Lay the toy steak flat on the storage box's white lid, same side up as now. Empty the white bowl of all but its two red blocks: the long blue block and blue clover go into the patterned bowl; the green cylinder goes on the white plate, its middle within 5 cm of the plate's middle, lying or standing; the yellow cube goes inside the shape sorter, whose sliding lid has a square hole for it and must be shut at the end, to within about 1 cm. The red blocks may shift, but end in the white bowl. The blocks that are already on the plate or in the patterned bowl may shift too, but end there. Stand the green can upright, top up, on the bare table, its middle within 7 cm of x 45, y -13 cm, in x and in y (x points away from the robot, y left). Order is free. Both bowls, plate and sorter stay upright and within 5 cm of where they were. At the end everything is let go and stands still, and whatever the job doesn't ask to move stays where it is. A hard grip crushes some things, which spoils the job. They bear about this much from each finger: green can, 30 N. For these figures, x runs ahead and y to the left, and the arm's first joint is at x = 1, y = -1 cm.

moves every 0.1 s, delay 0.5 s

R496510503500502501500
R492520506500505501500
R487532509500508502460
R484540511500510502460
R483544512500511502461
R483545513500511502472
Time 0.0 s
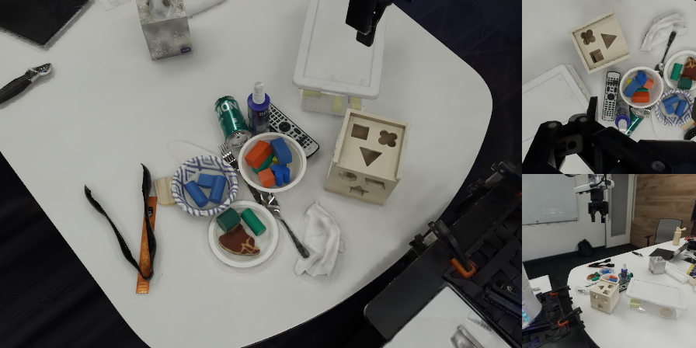C563 R546607355509600502435507424087e638521285

R483544514500511503482
R483543514500511503493
R483543513500511503500
R483542513500511502500
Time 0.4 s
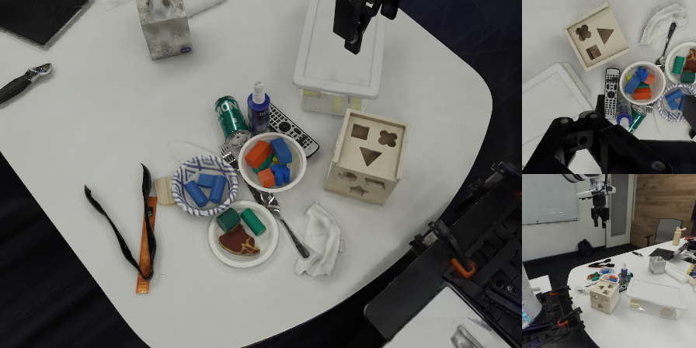C563 R543614357507600501431506428070e634521289

R483542513500511502500
R483542513500512502500
R483542514500511502500
R482542514501511502500
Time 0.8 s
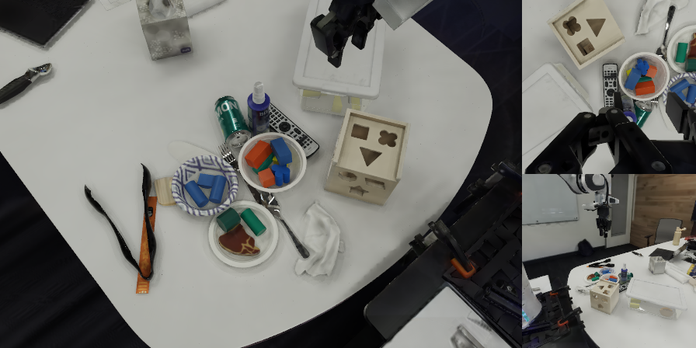C563 R537627361505600500424504435046e628522295

R483543515501510502500
R483543515501510501500
R484543516501509501500
R484543516501508501500
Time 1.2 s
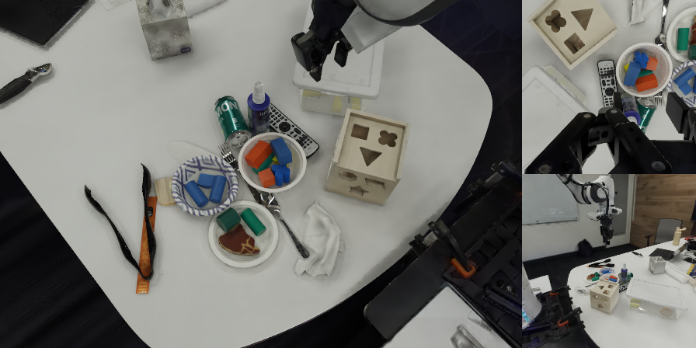C563 R532640364502600499417501444047e621524302

R485544516501508501500
R486545515501507501500
R487545514501507501500
R488546513501506500500
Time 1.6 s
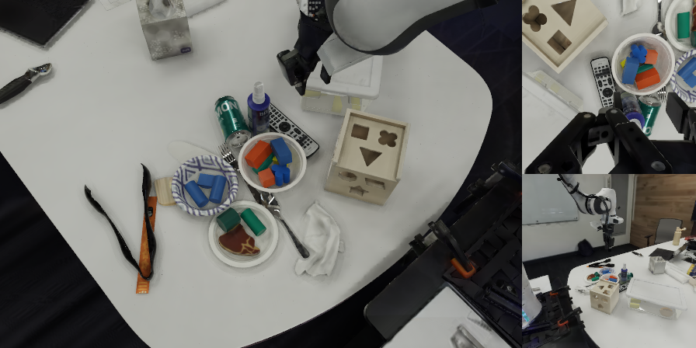C563 R529651366500600499413499451047e615527308

R489546512501505500500
R489547511502505500500
R489546510502504500500
R491543509502503500500
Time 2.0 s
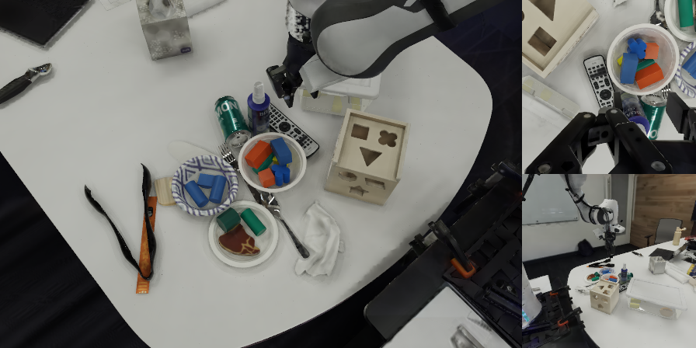C563 R524666369498600499409497458047e607532317

R492534508
R494528507
R495522507
R496519506
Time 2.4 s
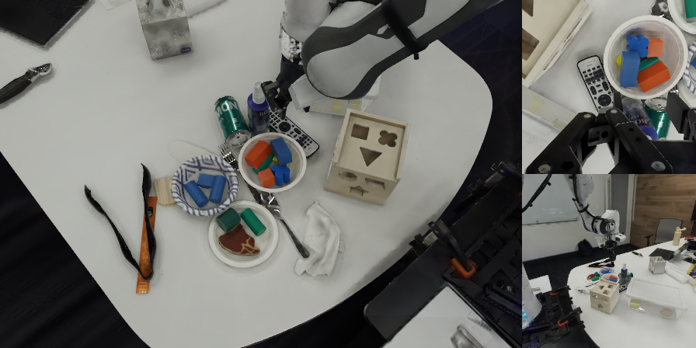C563 R522679371496600498407496463047e601538323

R497516506
R497514505
R498512505
R498511505
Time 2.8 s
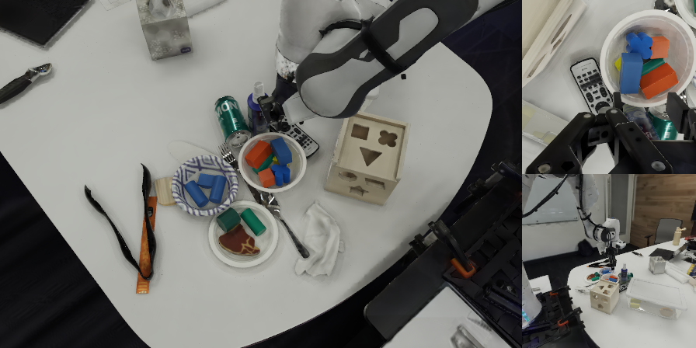C563 R521689372496600498407496464047e596544327

R498511505
R499511505
R499508505
R499506505
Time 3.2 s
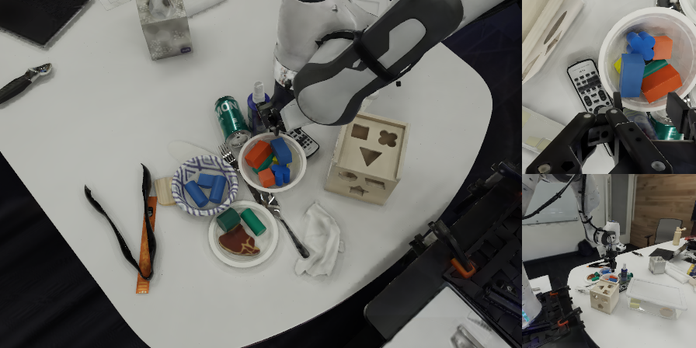C563 R520694372496600498407495464047e593547329

R499503505
R499501504
R500501504
R500501504
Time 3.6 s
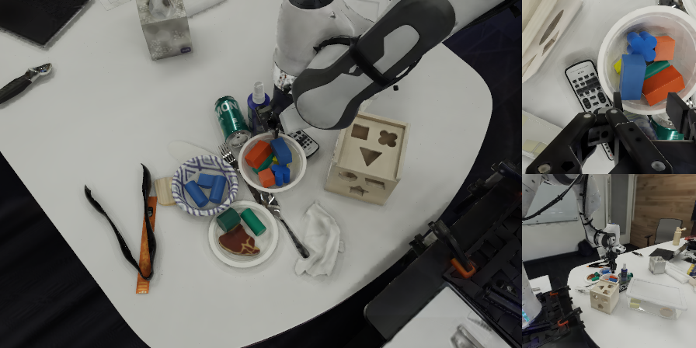C563 R520697372496600498407495464047e592549330

R500501503
R500501502
hold
hold
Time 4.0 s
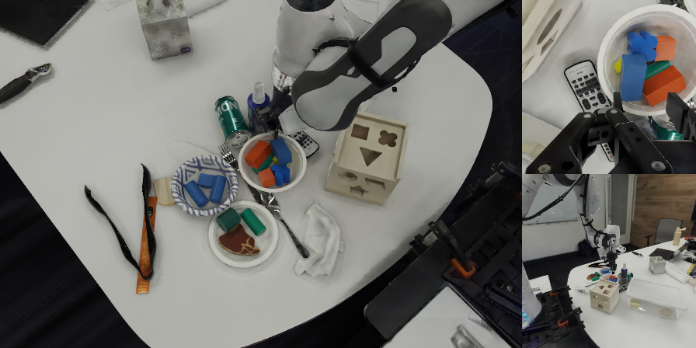C563 R519698373496600499407496464047e591550330

hold
hold
hold
R498509500500501499500
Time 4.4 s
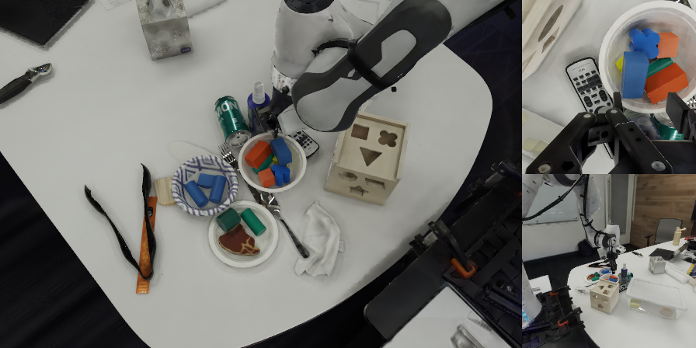C563 R519698373497600500407497464047e591550330

R497519501
R495531501500500498500
R494536502499500497500
R494531502
R494527503
R496522503
R497516502
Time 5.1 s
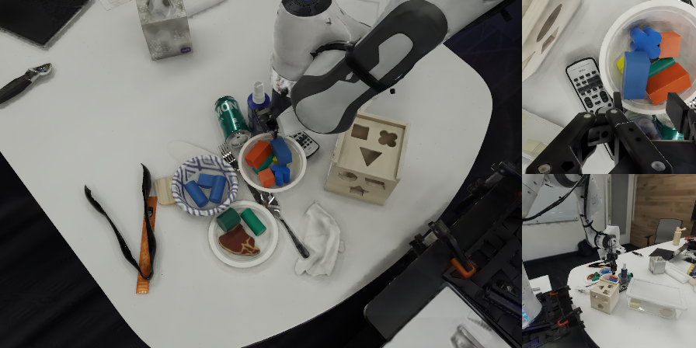C563 R519700374497600500406498465047e590552331

R498514501
R498512500
R499509500
R499508500
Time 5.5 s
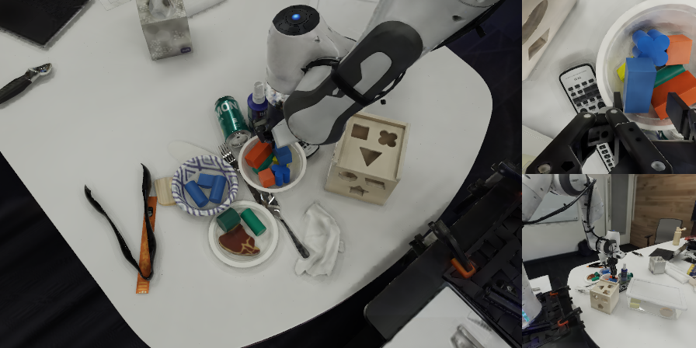C563 R518710374500600499406499465047e585558333

R500508500
R500508500
R501508500
R502509499
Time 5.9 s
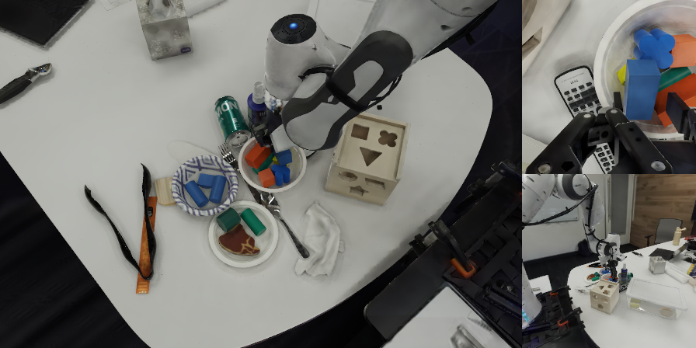C563 R518714374500600499406499465047e583562334

R502506499
R501504499
hold
hold
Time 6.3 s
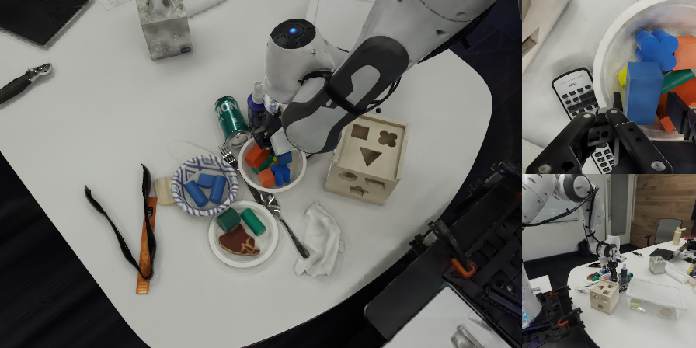C563 R518716374500600499406499465047e583563334

R500499500500500500460
R500499500500500500460
R500499500500500500460
R500500500500500500465
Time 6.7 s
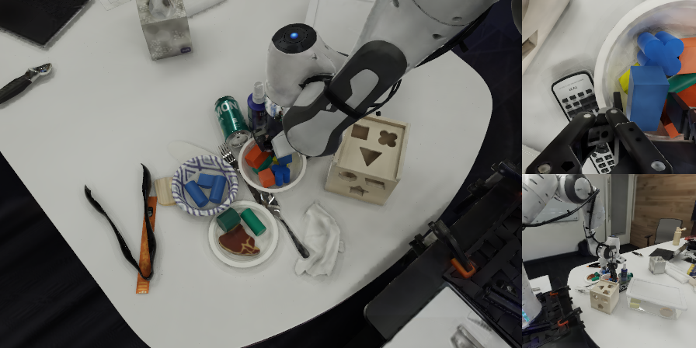C563 R519718373500600499406499465047e582565335

R500500500500500500470
R500500500500500500470
R500500500500500500470
hold
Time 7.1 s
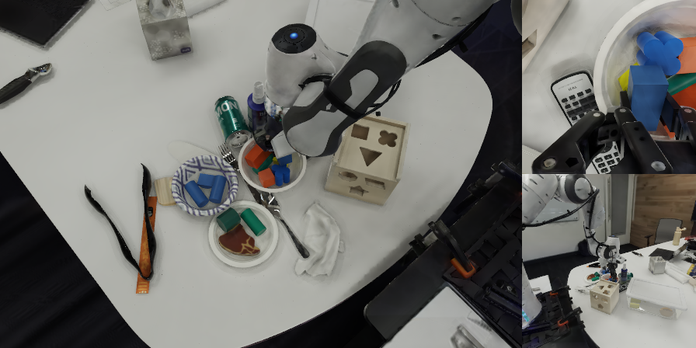C563 R518718373500600499406499465032e582565335

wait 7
R502488498
R504477497
R500463494501500499490
R497451490502500498490
R490453482503500497490
R483459475504499495490
R478473471505499494490
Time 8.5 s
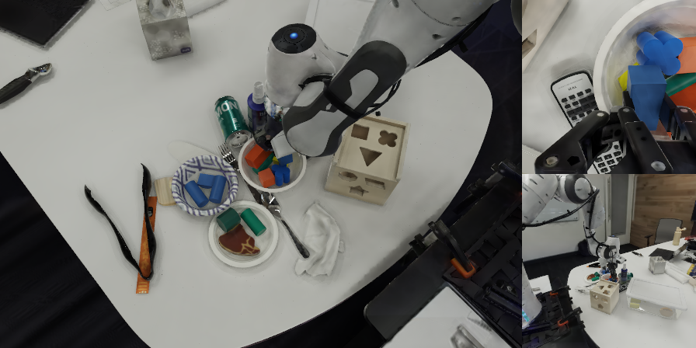C563 R518718373500600499406499465029e582565335

R475484471505499494490
R472493475506499494490
R469498479506499494490
R467503482506500494490
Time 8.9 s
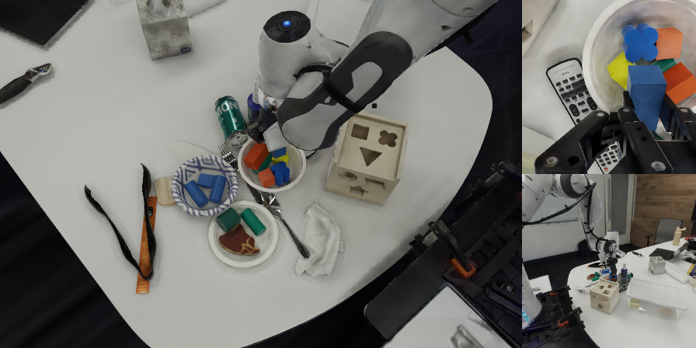C563 R513709373499600503406500465029e582560330

R465508482506500494490
R464512483507499494490
R464515483507499494490
R464517483507499494490
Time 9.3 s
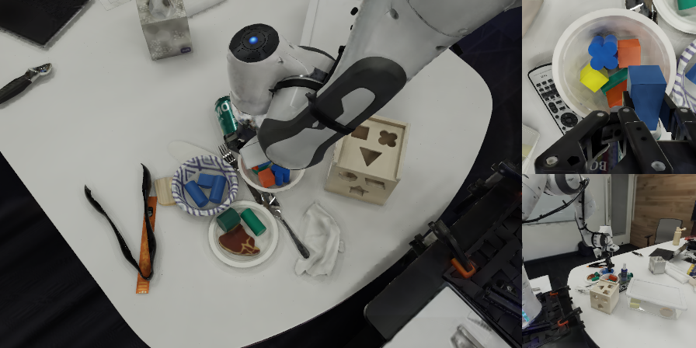C563 R506704365502600508407505464029e579557322

R464518483507500494490
R466521486506500494490
R470522488505500495490
R476521492504500496490
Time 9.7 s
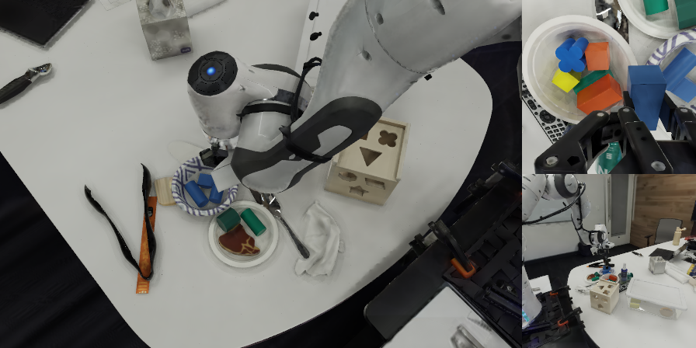C563 R494704357507599515408512463029e572562314

R485522497503500497490
R493521501502500497490
R498519503
R501516503
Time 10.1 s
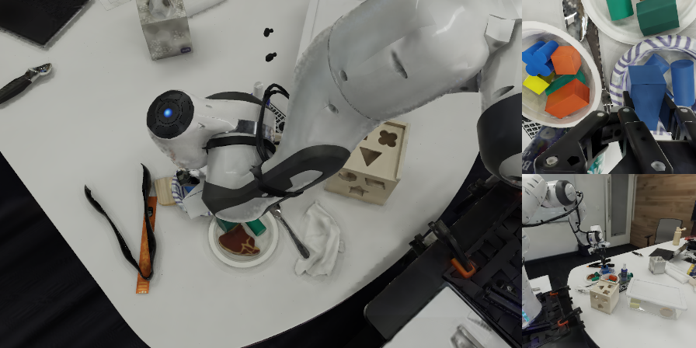C563 R484708351511597522409519464029e565571308

R502513502
R502511500
R502510500
R503511499
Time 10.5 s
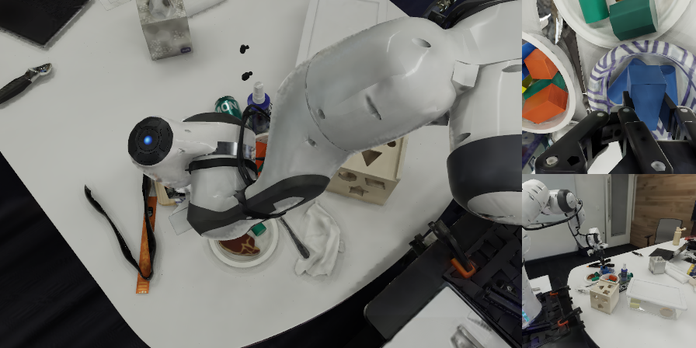C563 R479714349512596525409521464029e562579306

R503510499
R502508499
R501505500
R501503500499500499514
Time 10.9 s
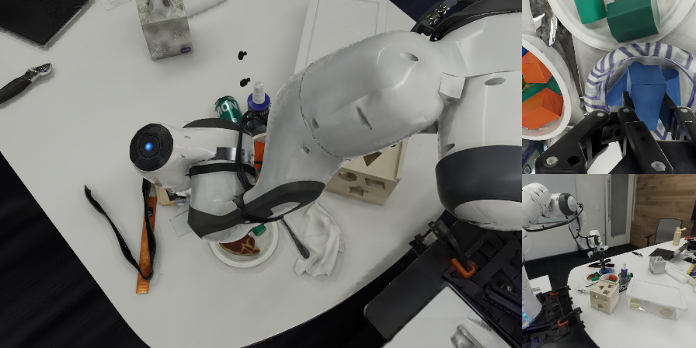C563 R479718349513596526409522464029e561582306

R501502500499500499512
R502502499499500499512
R502502499499500499506
R502502499
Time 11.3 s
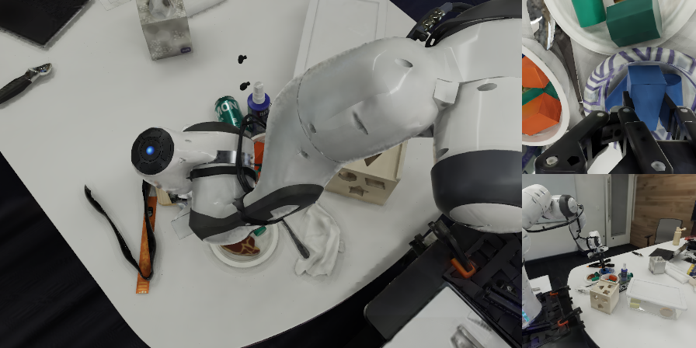C563 R479720349513596526409522464029e560584306

R502502499
R502501499
hold
hold
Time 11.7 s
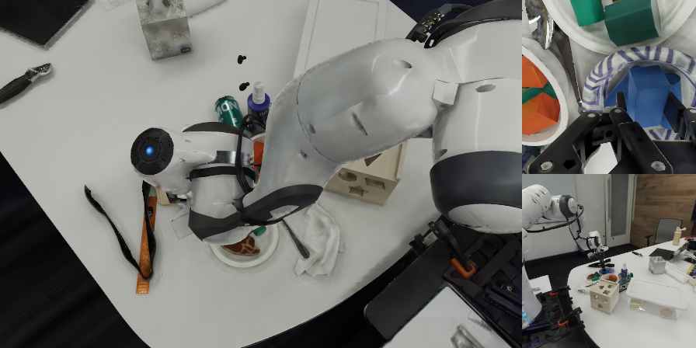C563 R479720349513596526409522464041e560584306

hold
hold
hold
hold
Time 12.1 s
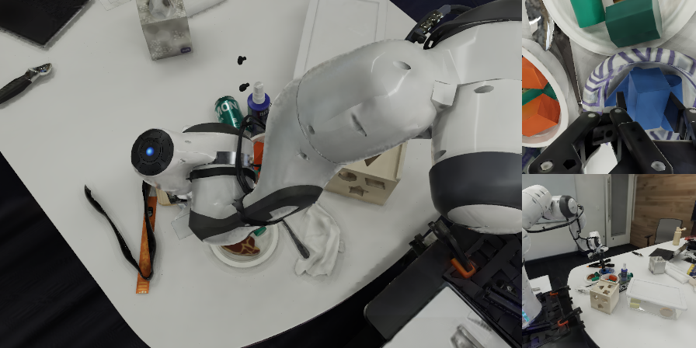C563 R479721349514596526409523464041e560585306

hold
hold
hold
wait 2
R500488496
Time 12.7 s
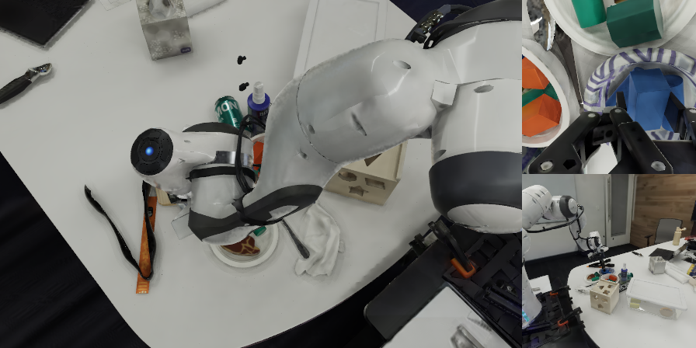C563 R479721349514596526409523465041e560585306

R500476493
R505466493497493497500
R511458495495486494500
R518459498493481492514
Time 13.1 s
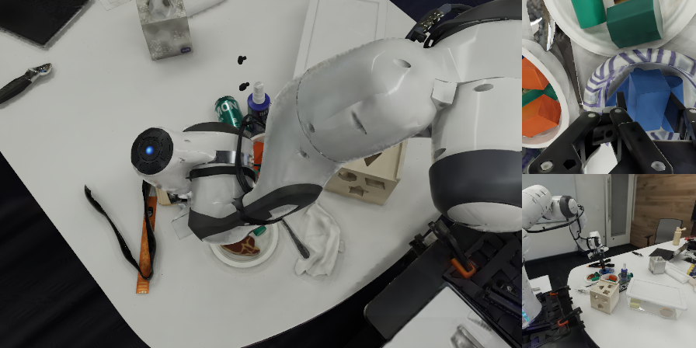C563 R479721349514596525409523464041e560584306

R524463501492478491514
R527469504492477491512
R529473504492476491500
R529477505492475491500
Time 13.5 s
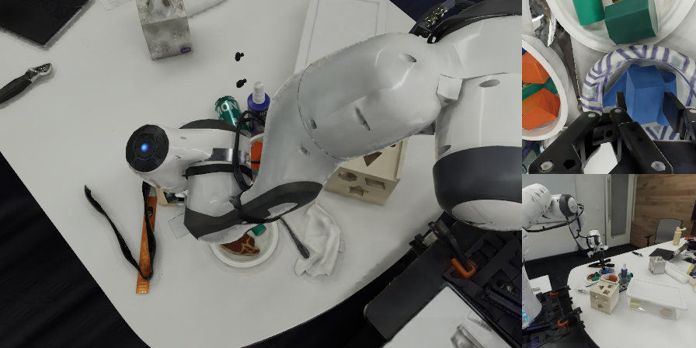C563 R478717348514596525411523461041e561582306

R528478505493474491500
R527481505493474491500
R527482505493475491500
R527486505493475491500
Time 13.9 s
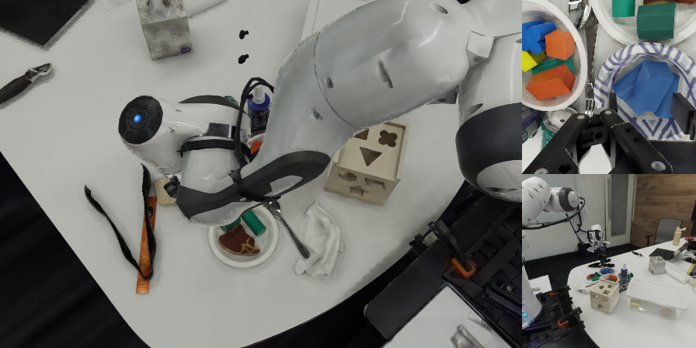C563 R481707349517597520424526441055e564575310

R527488506493475491500
R528491507494474491500
R527493507494474491500
R527495507494474491500
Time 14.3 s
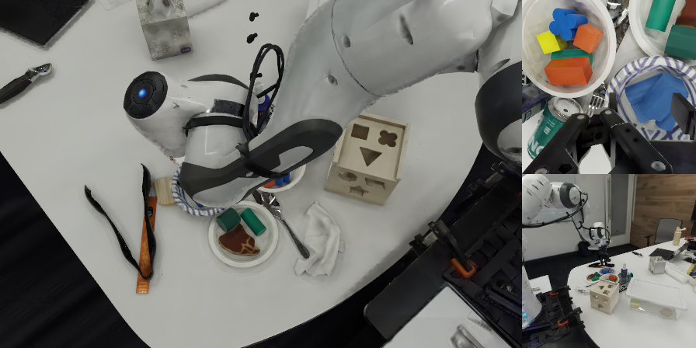C563 R486703351521597515443525422055e567571314

R527496507494475491500
R527497508494475492500
R527499508493475492500
R527500508493475492500
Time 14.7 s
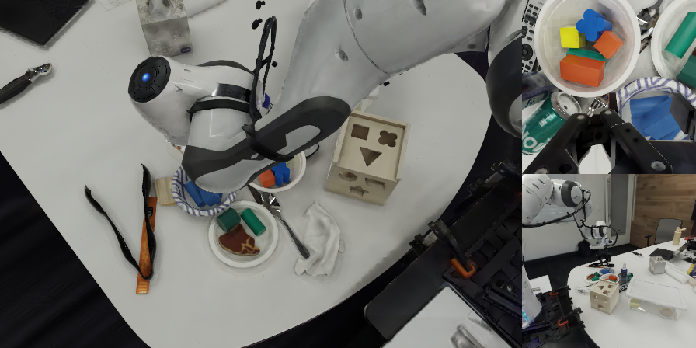C563 R492701353526596512467521408055e570569318

R527501508494475491500
R520500506497482494500
R518502505497483495500
R516503504497484495500
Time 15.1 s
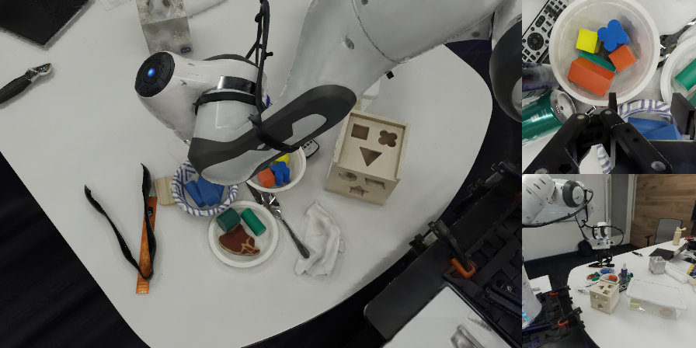C563 R498701355531594511493514401055e571568321

R517503505497485495500
R513502504499489496500
R512503504499491497500
R511504504500491497500
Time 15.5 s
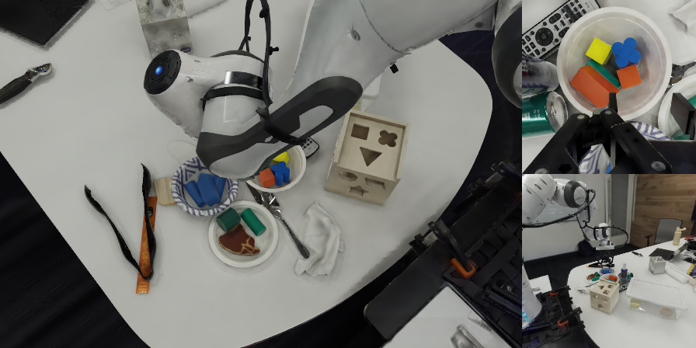C563 R503702357535593511513507401055e572568323

R512505504499490497500
R511506504499490497500
R511506504499491497500
R509505504500493498500
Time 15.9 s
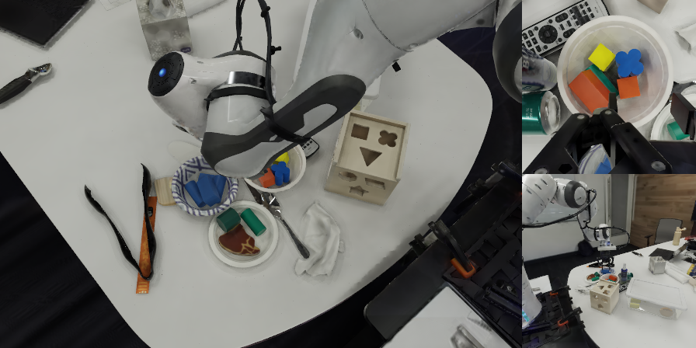C563 R506703358538592512527501404055e573568324

R506504503501496499500
R505503502502497500500
R504503501
R504502501
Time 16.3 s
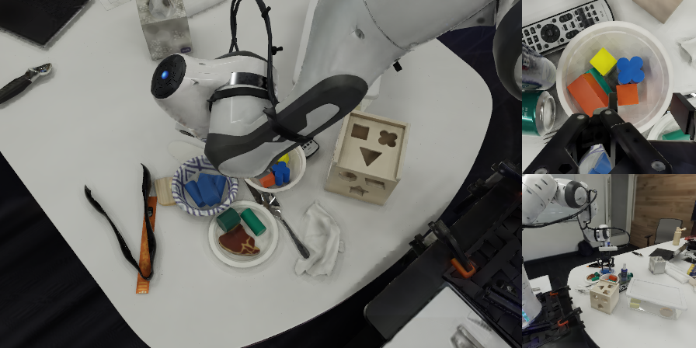C563 R508703359540591512535497407055e573568325

R504502501
R503502501
hold
hold
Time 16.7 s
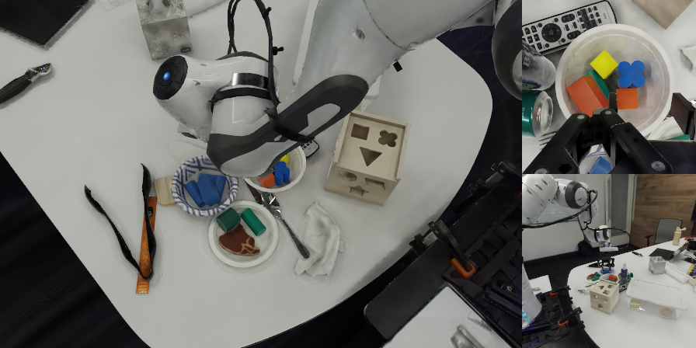C563 R510704359541590513540495408055e573569325

hold
R500498500
R500497500
R500497500
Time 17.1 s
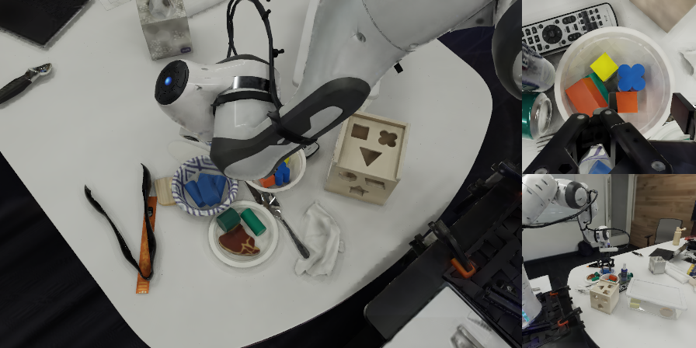C563 R511705359541590514542496409055e573569325

R501497501
hold
hold
hold
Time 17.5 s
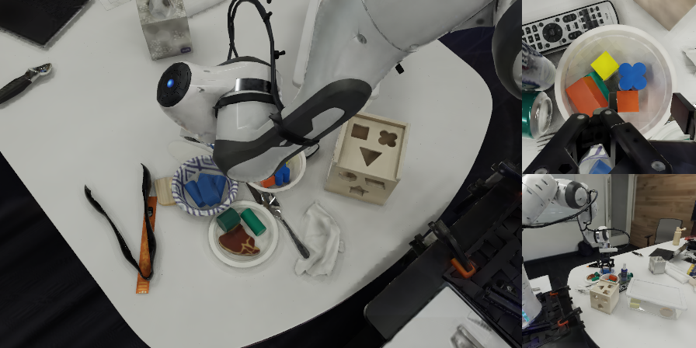C563 R511705359540590515541497409055e573569325

hold
hold
R502510502500499499500
R505520505500497498500
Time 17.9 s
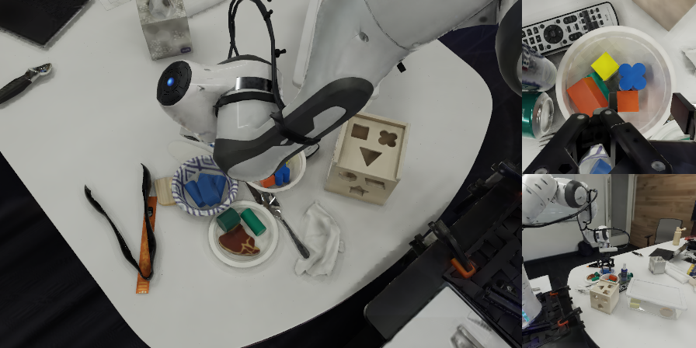C563 R511705360540590515541497409055e573568325

R508531507500495497500
R508539507499494497500
R505535505499495498500
R503532505499496498500
R501526505499496499500
R498519505499497499500
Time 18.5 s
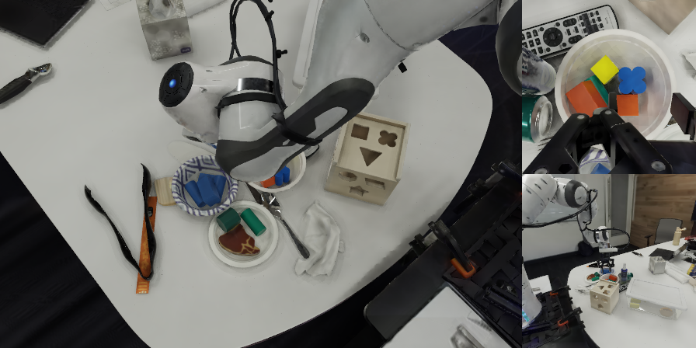C563 R512706360541590516542497409055e573568325

R497517505499497500500
R497515505
R498516505
R499517504
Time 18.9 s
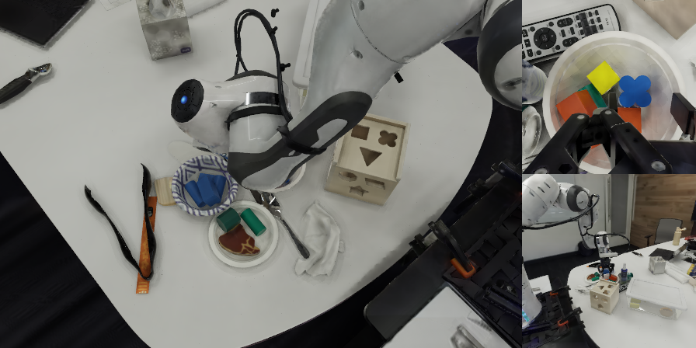C563 R516713361542589517544496410055e572572326

R499515504
R499515503
R500515503
R499513503
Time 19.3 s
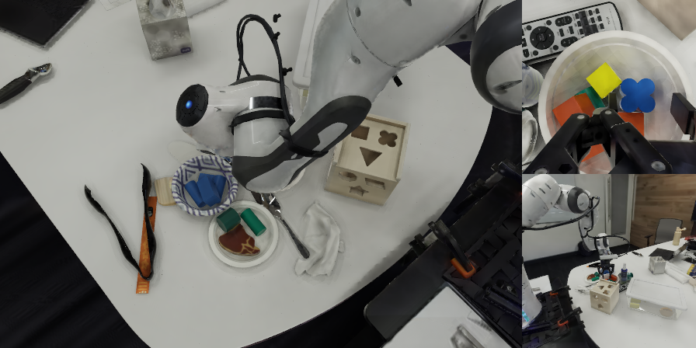C563 R517717362542589518545497411055e572574327

R500513502
R501513502
R500512502
R500511502
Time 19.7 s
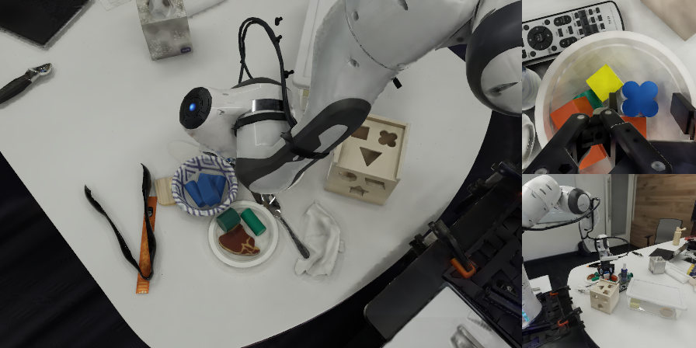C563 R518719362542589518545497411055e571575327

R499509502
R498508501
R498508501
R498508501
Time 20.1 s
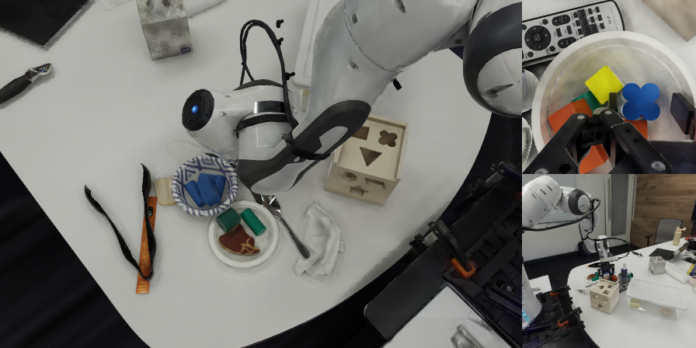C563 R518721362542589518545496411055e571576327

R498507501
R498506501
R497504502
R497502502
R497501502
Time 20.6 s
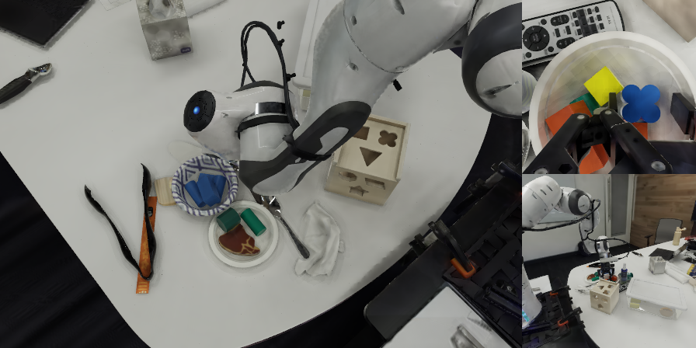C563 R519722362542589518546496411055e571576327

R498499501
hold
hold
hold
